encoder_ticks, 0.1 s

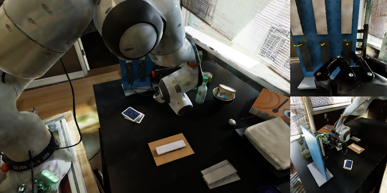R joints -18 54 20 -107 91 108 22, 610 251 148, 24 97 0, 97 -24 -1, 31. Camera 160 -400 626, 37 66 -65, 86 -51 -2
1839,2658,2275,831,3083,3276,2294,31

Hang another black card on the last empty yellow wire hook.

1852,2665,2278,840,3098,3287,2284,0
